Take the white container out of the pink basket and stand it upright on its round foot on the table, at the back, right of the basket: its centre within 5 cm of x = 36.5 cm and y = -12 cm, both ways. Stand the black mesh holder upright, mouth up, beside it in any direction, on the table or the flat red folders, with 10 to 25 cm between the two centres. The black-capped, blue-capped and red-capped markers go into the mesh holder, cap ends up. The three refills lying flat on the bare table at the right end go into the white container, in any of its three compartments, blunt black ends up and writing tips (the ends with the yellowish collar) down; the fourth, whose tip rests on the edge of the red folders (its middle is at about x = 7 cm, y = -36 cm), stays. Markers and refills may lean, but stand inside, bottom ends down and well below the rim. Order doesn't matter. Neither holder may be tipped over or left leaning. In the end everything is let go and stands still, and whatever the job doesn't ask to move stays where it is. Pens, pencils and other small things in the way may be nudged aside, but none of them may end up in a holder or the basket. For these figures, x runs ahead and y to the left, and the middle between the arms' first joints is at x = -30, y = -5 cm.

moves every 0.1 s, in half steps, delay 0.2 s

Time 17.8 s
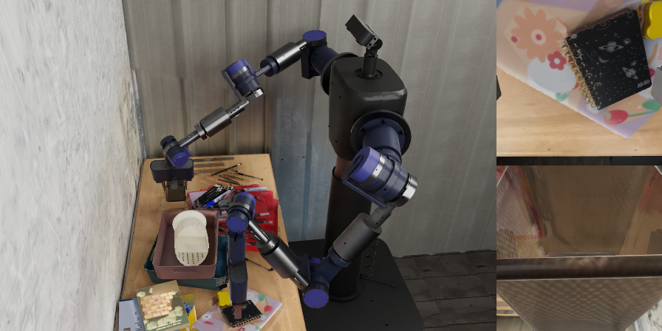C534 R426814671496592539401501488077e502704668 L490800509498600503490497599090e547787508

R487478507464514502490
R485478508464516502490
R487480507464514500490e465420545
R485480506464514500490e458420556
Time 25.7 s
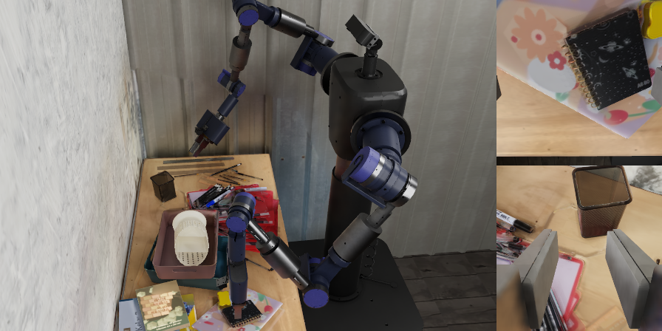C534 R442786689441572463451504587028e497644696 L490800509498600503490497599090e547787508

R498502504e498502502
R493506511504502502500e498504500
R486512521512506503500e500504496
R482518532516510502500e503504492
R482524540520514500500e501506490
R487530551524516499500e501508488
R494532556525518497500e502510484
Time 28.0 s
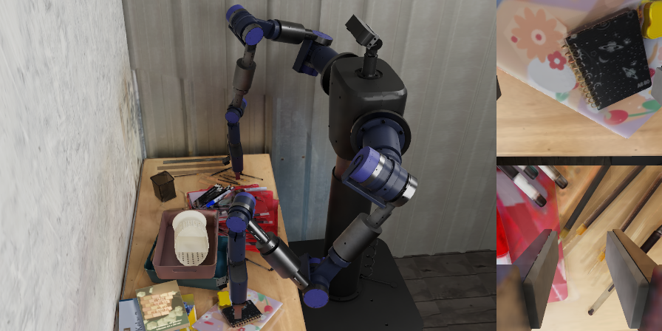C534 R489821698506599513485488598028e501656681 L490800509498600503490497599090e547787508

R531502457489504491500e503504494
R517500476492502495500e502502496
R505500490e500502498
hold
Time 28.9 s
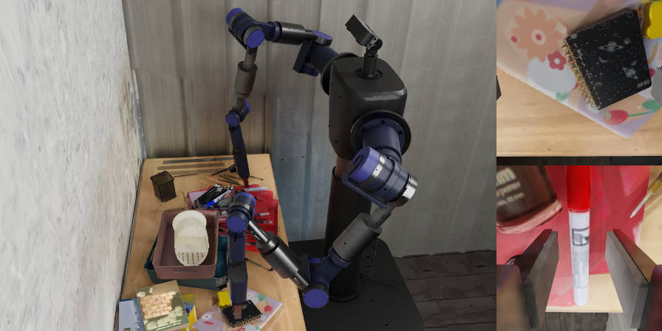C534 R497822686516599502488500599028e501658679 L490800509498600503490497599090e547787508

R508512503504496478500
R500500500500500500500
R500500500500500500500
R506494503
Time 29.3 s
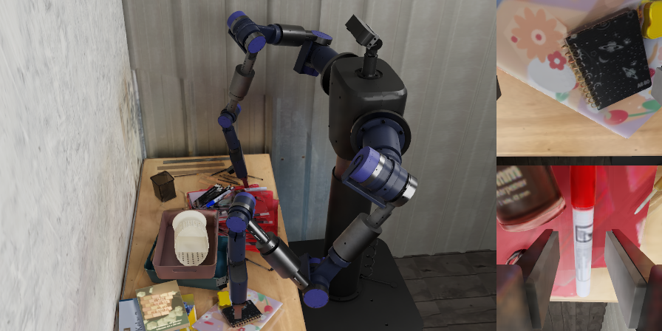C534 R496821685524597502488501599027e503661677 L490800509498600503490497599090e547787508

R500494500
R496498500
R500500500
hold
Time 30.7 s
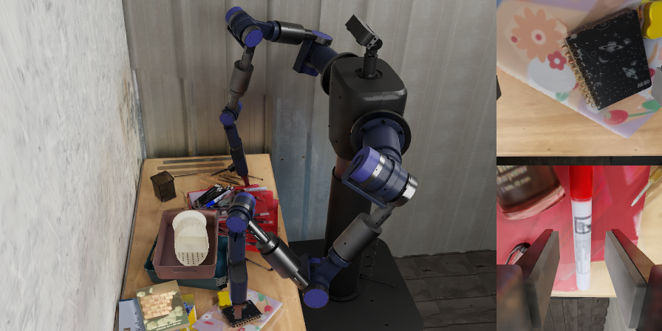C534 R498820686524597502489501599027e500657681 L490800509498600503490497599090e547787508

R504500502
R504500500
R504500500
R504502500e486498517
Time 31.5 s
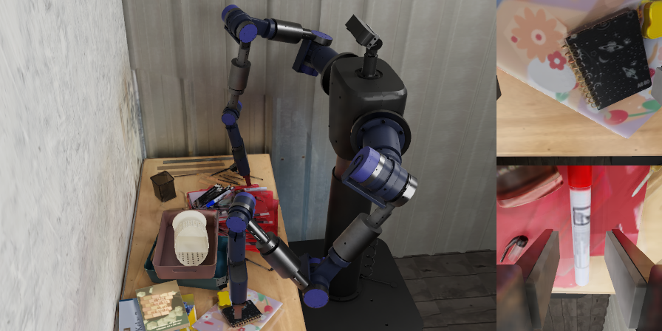C534 R499820686523597502489501599027e496656687 L490800509498600503490497599090e547787508

R504502500e491500509
R504504500500498500500e488502515
R504502500
hold
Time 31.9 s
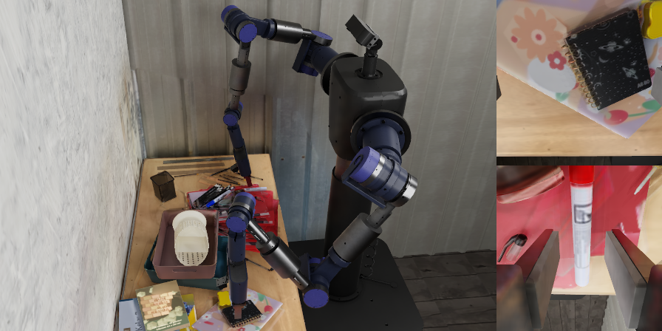C534 R500821686522597503487500599027e495656687 L490800509498600503490497599090e547787508

R500502500
R500504500
R502506500
R502506502
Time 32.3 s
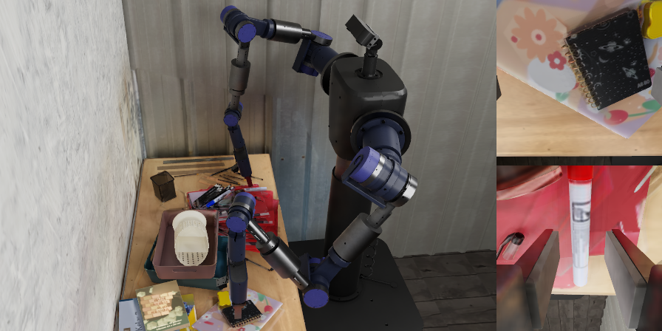C534 R501821687523597503487500599027e494657688 L490800509498600503490497599090e547787508

R500504500e489504513
R500504500e489504513
R500504500
R500504500
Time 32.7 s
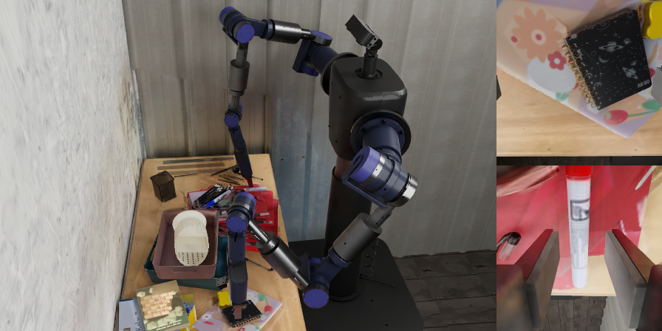C534 R501822687523597503487500599027e493657689 L490800509498600503490497599090e547787508

R500504500
R500506500
R500506500
R500504500
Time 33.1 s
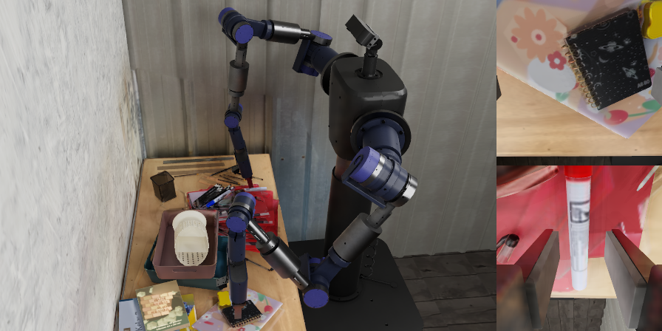C534 R501823687523597503487500599027e492658690 L490800509498600503490497599090e547787508

R500504500
R500506500
R500506500e491506511
R500504500e489504511
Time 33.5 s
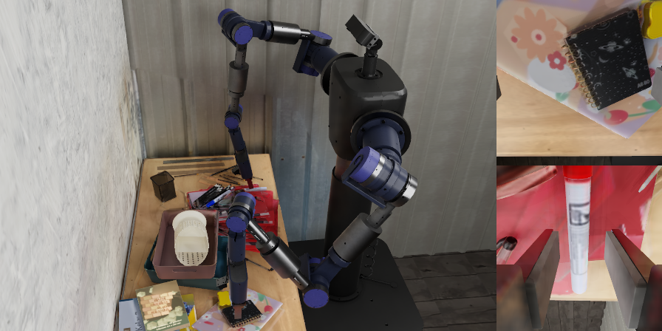C534 R501824687523597503487500599027e491659690 L490800509498600503490497599090e547787508

R500504500
R500506500
R500506498
R500504500
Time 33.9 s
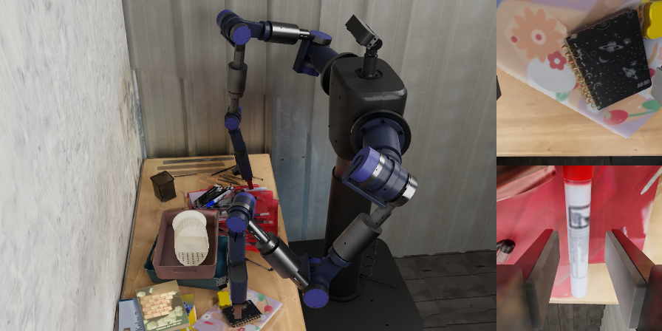C534 R502825687523597503487500599027e490660691 L490800509498600503490497599090e547787508

R500504500
R498504500
R500506500
R500506500
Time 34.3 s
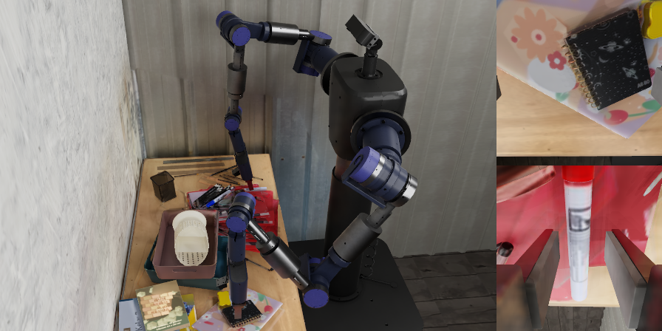C534 R502826687523597503487500599027e490661691 L490800509498600503490497599090e547787508

R500504500
R500504500
R500504500
R500504500
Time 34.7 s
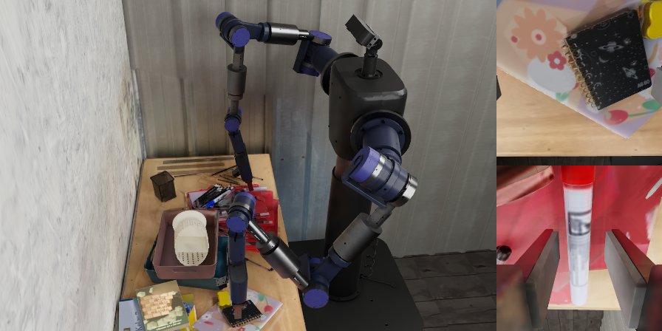C534 R502827687523597503487500599027e489662691 L490800509498600503490497599090e547787508

R500504500
R500504500
R500504500
R500504500e491504509
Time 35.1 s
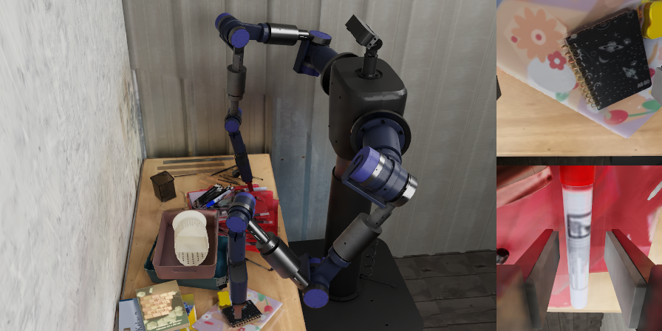C534 R502828687523597503487500599027e489663691 L490800509498600503490497599090e547787508

R498504500e491504509
hold
R500504500
R500504500
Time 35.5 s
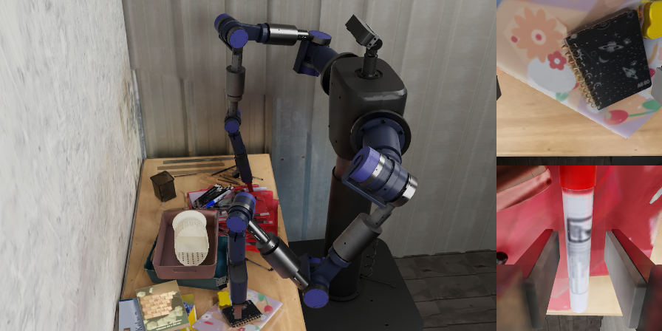C534 R501828687523597503487500599027e488664692 L490800509498600503490497599090e547787508

R500504500
R500504500
R500500500
R500500500
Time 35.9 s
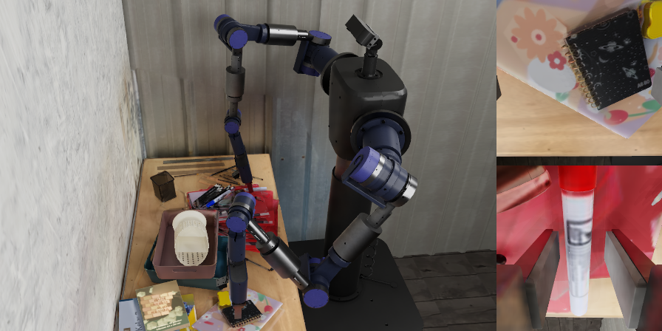C534 R501829687523597503487500599027e487664692 L490800509498600503490497599090e547787508

R500500500
R500496500
R500496502
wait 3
R500500498500500500483
R500500500500500500483
R500500500500500500494
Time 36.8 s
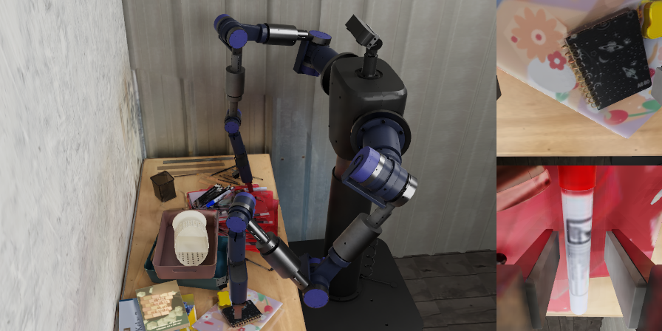C534 R502829687523597503487500599021e487664693 L490800509498600503490497599090e547787508

R500500500500500500495
R500500500500500500495
R500500500500500500495
R499460512500500500504
R495420524
R466406502497498510500
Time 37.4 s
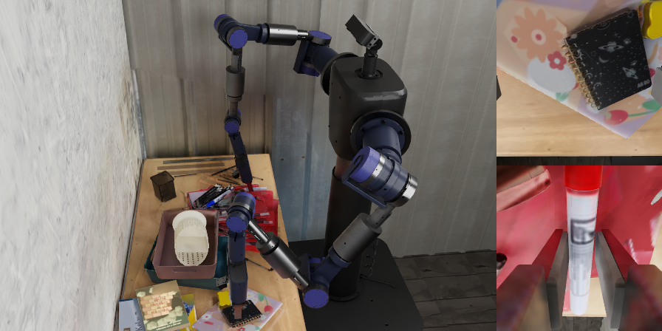C534 R502827687523597503487500599015e488662693 L490800509498600503490497599090e547787508

R438410479496494518500
R431412472496492520500
R432412475494492519500
R434414475494494519500
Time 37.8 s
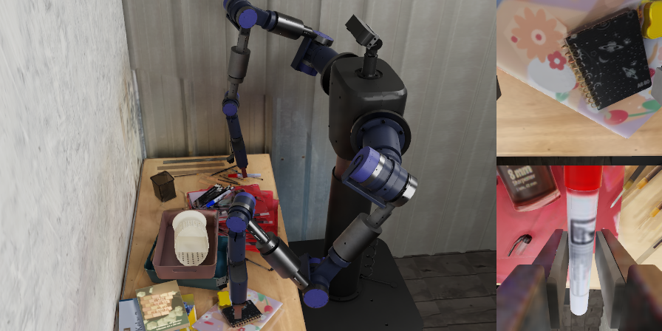C534 R493809687515599502484501599015e497645696 L490800509498600503490497599090e547787508

R435416473494494519500
R461452484497496512500
R490486497
hold
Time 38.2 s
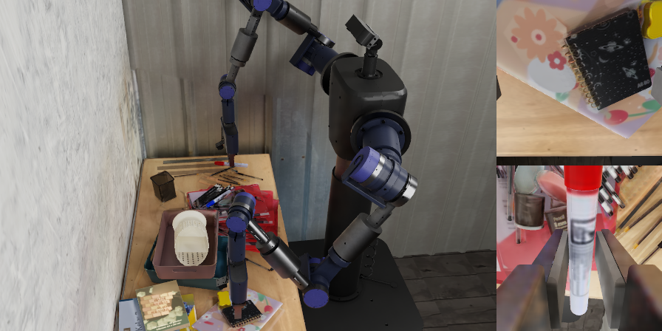C534 R481792681502600498480503598015e508632697 L490800509498600503490497599090e547787508

hold
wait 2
R490502503502500502500e498502498
R465508510503498510500e490506501
R430512517504498519500e479512508
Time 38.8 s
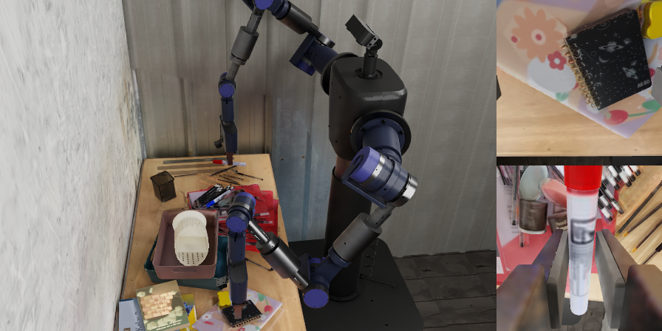C534 R480791681501600498480502598015e509631698 L490800509498600503490497599090e547787508

R399514521503498526500e468518515
R371514522502496534500e462524520
R353510519500494540500e455530521
R344504510496490542500e453534525
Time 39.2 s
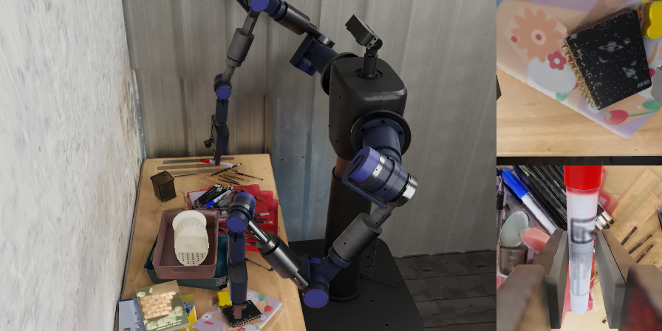C534 R463794685485599501478496597015e504634699 L490800509498600503490497599090e547787508

R343496499491490543500e451536527
R350490488485488543500e453540527
R366486478482486540500e455540529
R387484470480482534500e457540530
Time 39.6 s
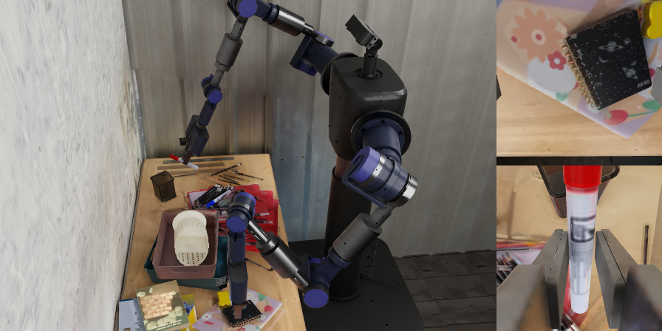C534 R430793686455589494474493596015e495641705 L490800509498600503490497599090e547787508

R409482468479482528500e463538528
R431484468479482524500e467534525
R453488473482484518500e474530521
R472492479487488511500e482522516
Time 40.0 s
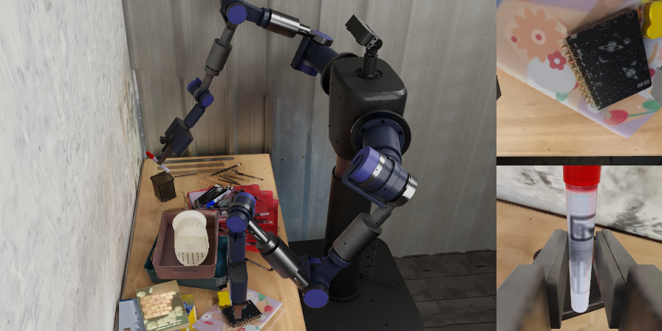C534 R407789679437573475463500593015e487648710 L490800509498600503490497599090e547787508

R485496488491492505500e489512509
R494498495e496504504
hold
hold
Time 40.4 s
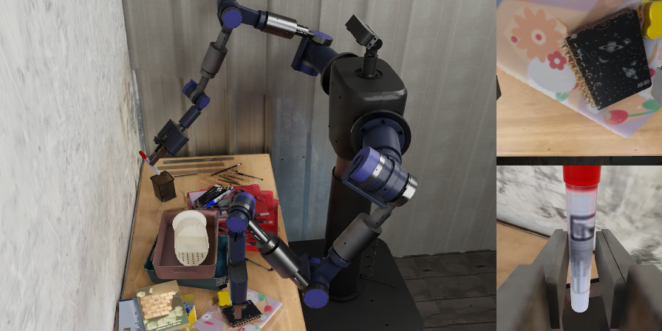C534 R401788675434566464456505590015e483653713 L490800509498600503490497599090e547787508

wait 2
R504512500
R508524503
R510528505
R510528503
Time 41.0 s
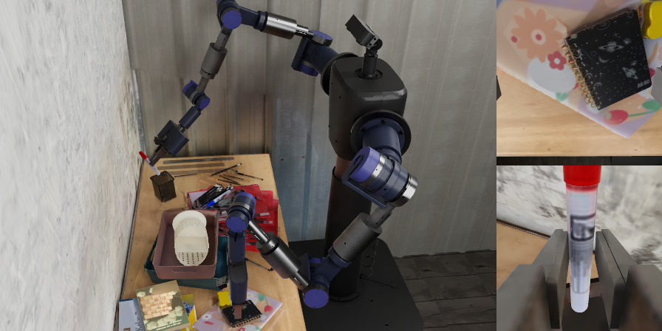C534 R402789676434566464456505590015e482654713 L490800509498600503490497599090e547787508

R508528503
R508528503
R508528503
R508524503
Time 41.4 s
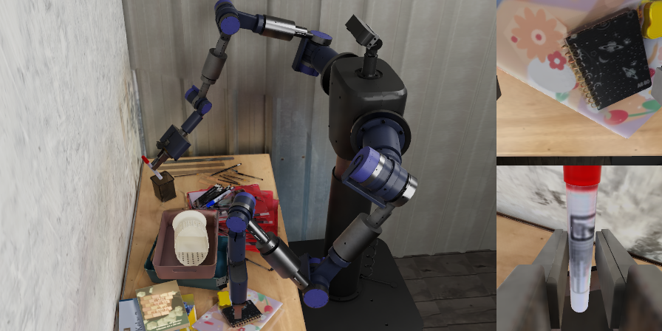C534 R403795676434566464456506590015e481658711 L490800509498600503490497599090e547787508

R508524503
R508526501
R508528503
R510528503
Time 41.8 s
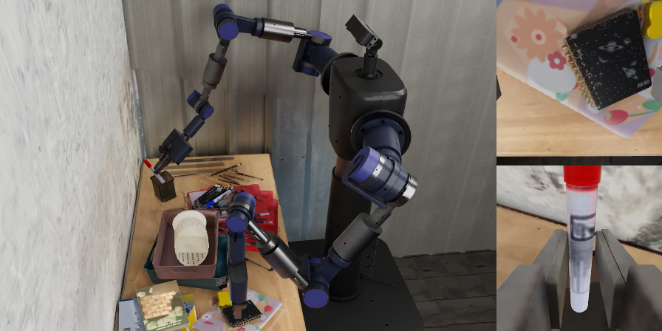C534 R405800677434566464456506590015e480663709 L490800509498600503490497599090e547787508

R510528503
R508528503
R508530503
R508524503
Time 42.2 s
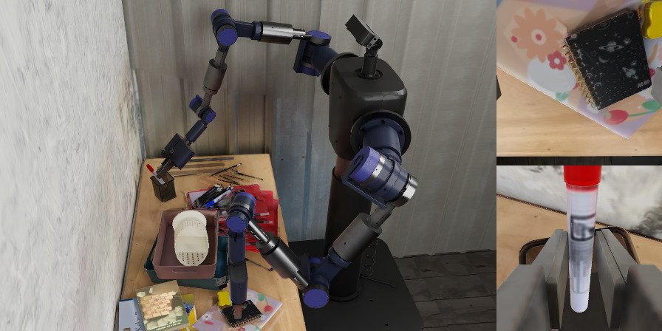C534 R407806678434566464456506590015e478668707 L490800509498600503490497599090e547787508

R508520501
R506518501
R504512500500500500514
R502504500500500500512
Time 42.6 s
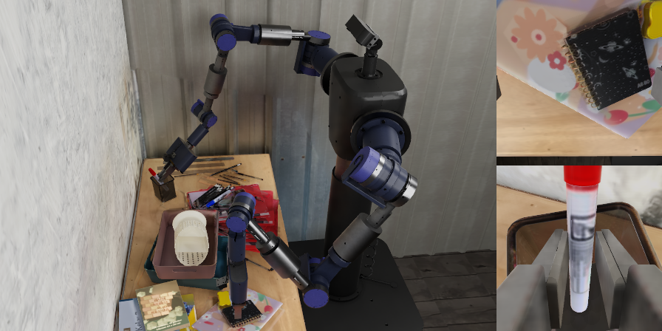C534 R408811678434566464456506590015e477672706 L490800509498600503490497599090e547787508

hold
hold
hold
hold
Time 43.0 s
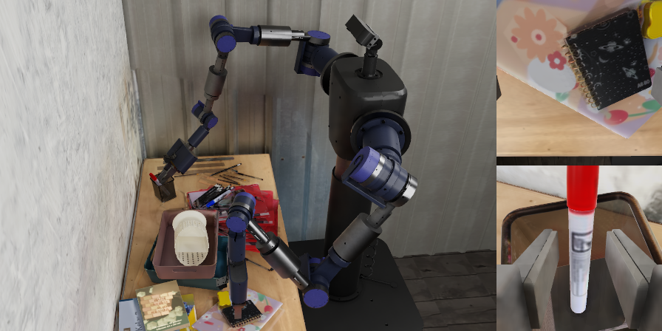C534 R408812678434566464456506590028e477672706 L490800509498600503490497599090e547787508

R521458510
R544416521
R539398490495514491500
R533402459488526483500
R530406445484528482500
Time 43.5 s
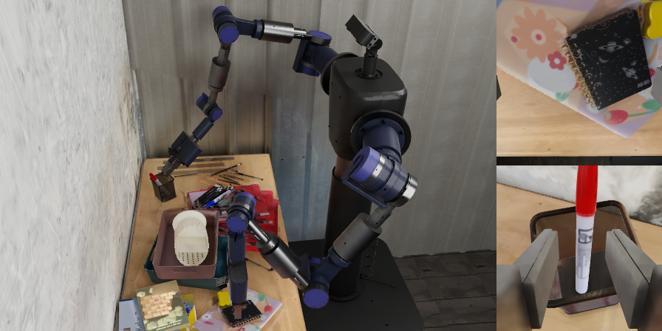C534 R414802680435567465458506591028e481662707 L490800509498600503490497599090e547787508

R530414449486530482500
R527418453486530480500
R527420453484528480500
R513452473491516489500
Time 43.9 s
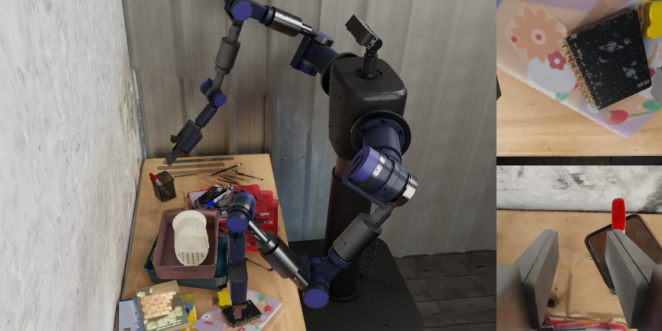C534 R421783670437572472480520596028e492642707 L490800509498600503490497599090e547787508

R503484492
hold
hold
hold
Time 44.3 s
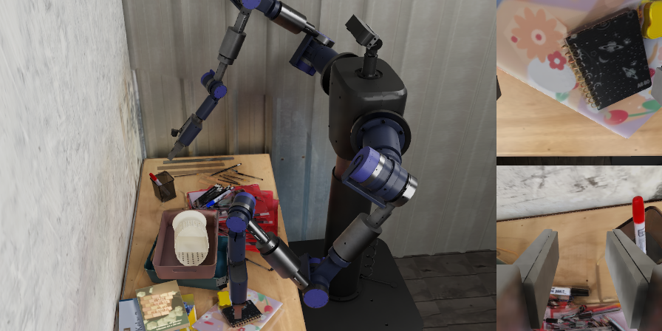C534 R423775665440575473491527596027e499634707 L490800509498600503490497599090e547787508

R498508502498506498500e496506498
R493532505491520487500e482520496
R491564509485538474500e466538498
R491588509478554461500e452556499
R502608502471568451500e446570500
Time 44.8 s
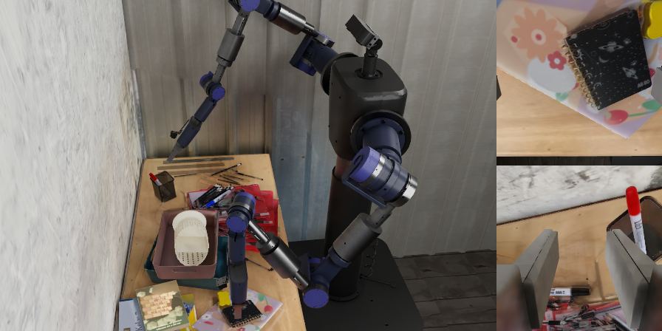C534 R422780667442578477504531595027e496637707 L490800509498600503490497599090e547787508

R513618493470576446500e441584502
R526618481468582442500e443592502
R538610464466582438500e447596504
R541596454466576440500e453594507
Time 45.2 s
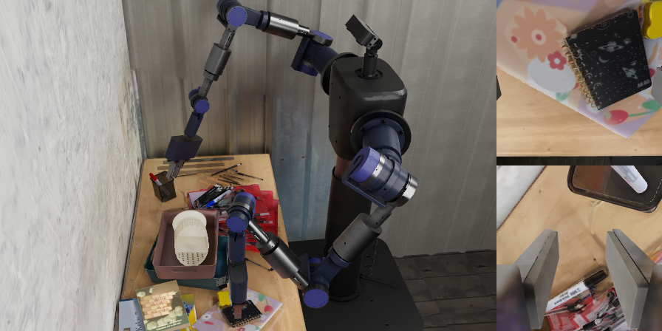C534 R423802666463591483562538569027e485652707 L490800509498600503490497599090e547787508

R538576448468570444500e461588510
R531556451473560453500e471576509
R522536460480544464500e479558508
R513520475488526479500e487536505
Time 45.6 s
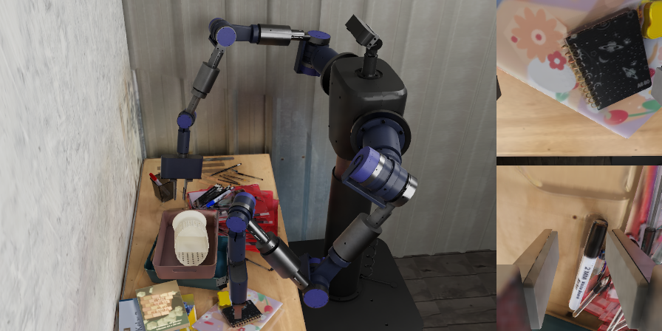C534 R431820656492596473598513517027e477670709 L490800509498600503490497599090e547787508

R503508490497508492500e496514504
hold
hold
hold
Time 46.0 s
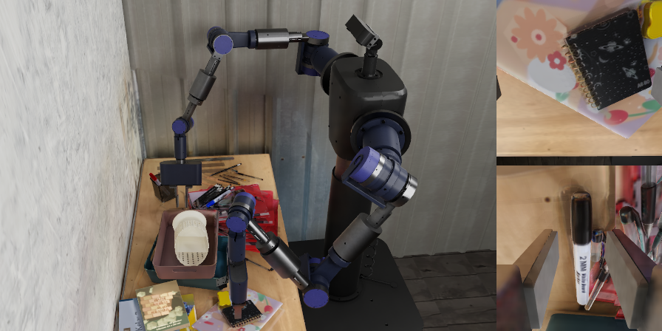C534 R434823651500594466600501501027e474677710 L490800509498600503490497599090e547787508

hold
R499510506498498500495
R499520512496496500495
R499522510
R500518504
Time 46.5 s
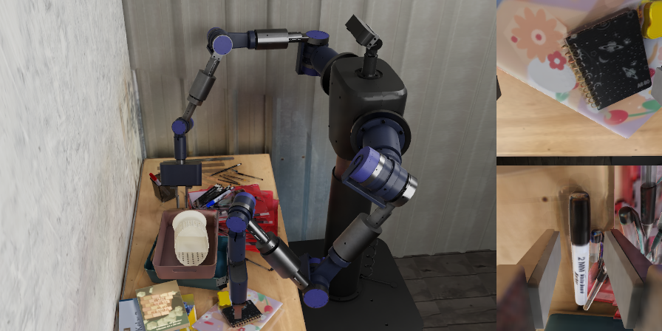C534 R434824651501594465600500502025e473678711 L490800509498600503490497599090e547787508

R500516500
R500514500
R500510500
R500508500
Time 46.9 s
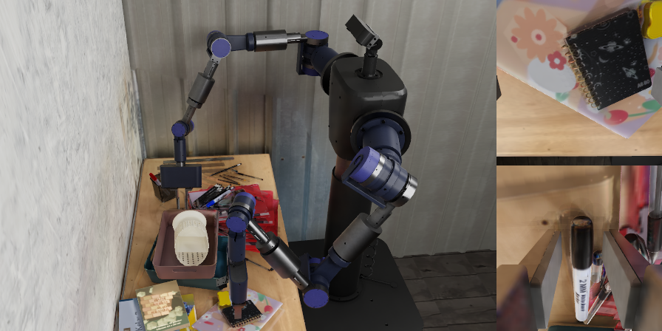C534 R433828653501594465600500502024e472682713 L490800509498600503490497599090e547787508

R500504500500500500486
R500500498500500500486
R500500498500500500493
R500500500500500500493
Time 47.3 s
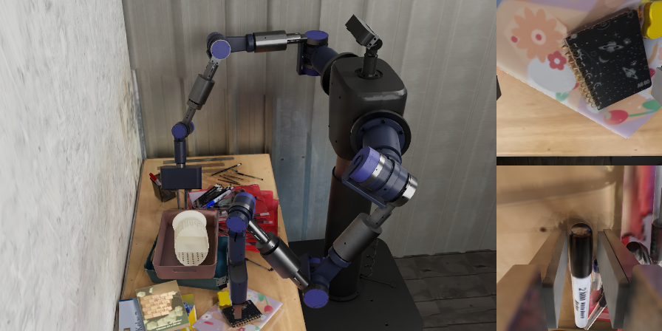C534 R433830653501594465600500502017e472683713 L490800509498600503490497599090e547787508

R500500500500500500493
R489460509
R476420520
R469412523504492515490
R475424527509484527490
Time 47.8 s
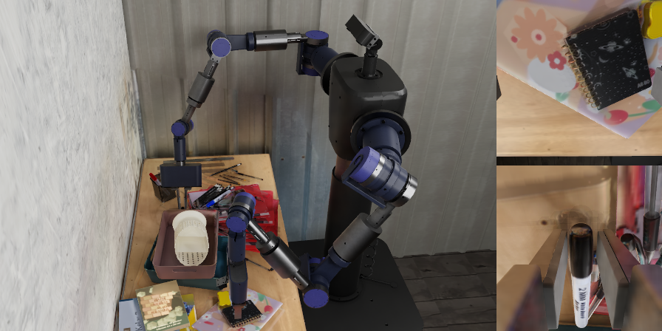C534 R432824653501594465600500502017e473679713 L490800509498600503490497599090e547787508

R479430524511482531490
R480434522511484531490
R482440520511484531490
R482442518511482531490
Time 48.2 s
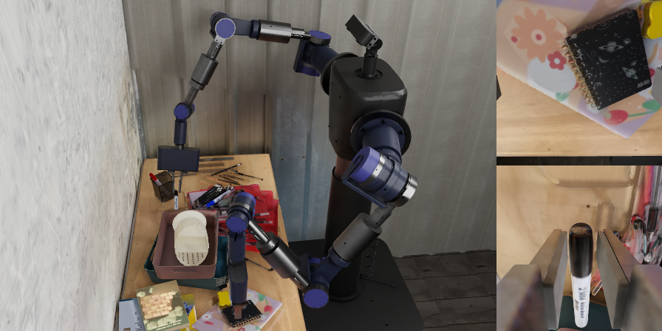C534 R427809659487595470598517513017e477663715 L490800509498600503490497599090e547787508

R484448516509482531490
R484452516509482531490
R486458515511482531490
R489460511511482531490
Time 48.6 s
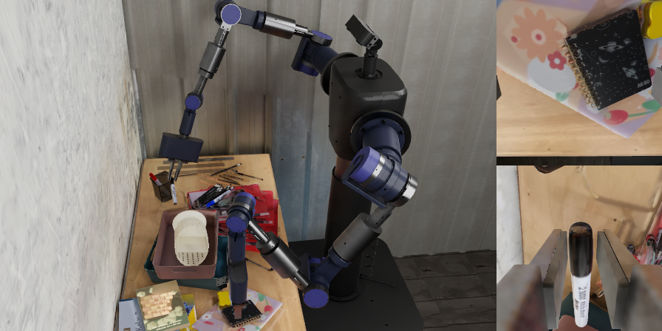C534 R424798663469592475589537528017e482651717 L490800509498600503490497599090e547787508

R491466511511484529490
R491470509511484529490
R493476507511482531490
R495480508511482531490
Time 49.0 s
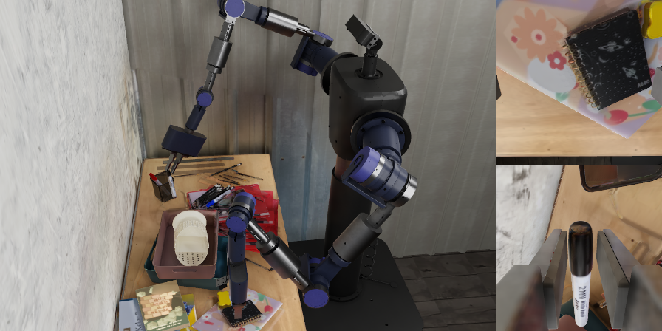C534 R421790666452585477574553541017e485646718 L490800509498600503490497599090e547787508

R498490504506490517490
hold
hold
hold
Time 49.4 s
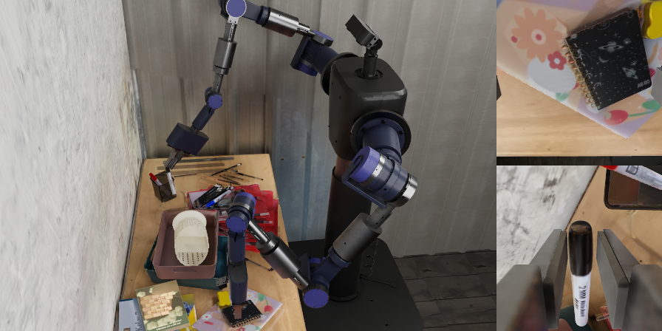C534 R420787667441577476560561551017e486645716 L490800509498600503490497599090e547787508

hold
R493498505505492507490e498502500
R474494519520474520490e501506490
R454484531538454538490e505508476
R446474530555436552490e506512464
R452466521562422559490e508514459
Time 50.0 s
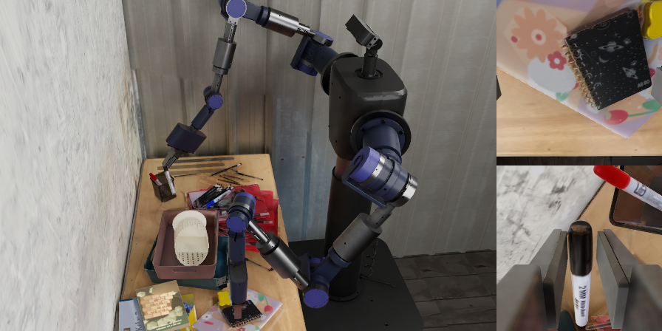C534 R416785670436573476545561565017e486646715 L490800509498600503490497599090e547787508

R467462509564418559490e511516457
R485464494562418557490e510514459
R503472486553426548490e510514465
R513480487541442534490e509510473
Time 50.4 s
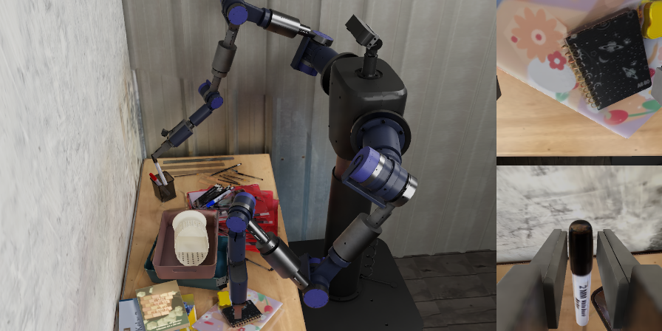C534 R407777673425555465476527593017e488648707 L490800509498600503490497599090e547787508

R511490491524466521490e506506485
R504496496509488509490e503502494
hold
hold
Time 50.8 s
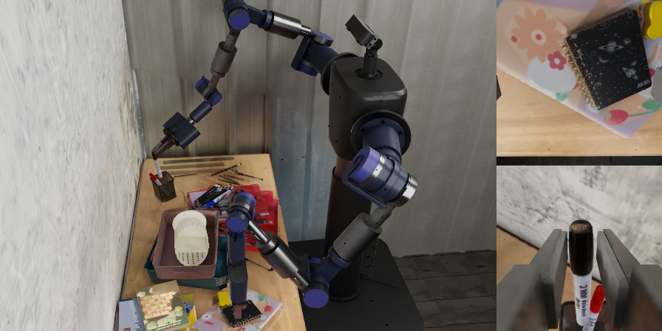C534 R408774671428549452442495581017e489650702 L490800509498600503490497599090e547787508

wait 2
R500512500
R500524500
R502530500
R500530500
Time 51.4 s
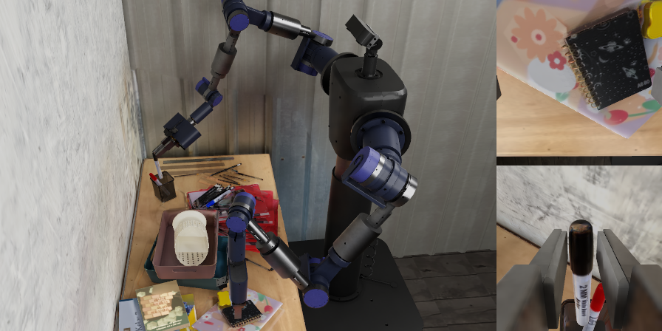C534 R409776671428549452442495581017e489652702 L490800509498600503490497599090e547787508

R500530500
R500530500
R502530502
R502528502
